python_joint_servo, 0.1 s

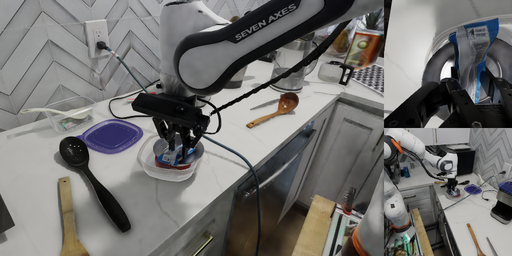R joints 4 -10 7 -134 1 126 90, 471 97 73, 0 0 -100, 98 18 0, 33. Camera 159 509 468, 47 -70 -53, -81 -58 6
arm.servo_j([0.076, -0.167, 0.124, -2.347, 0.017, 2.203, 1.565])
arm.gripper.move(0.033)

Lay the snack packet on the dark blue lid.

arm.servo_j([0.076, -0.195, 0.122, -2.316, 0.020, 2.144, 1.562])
arm.gripper.move(0.000)
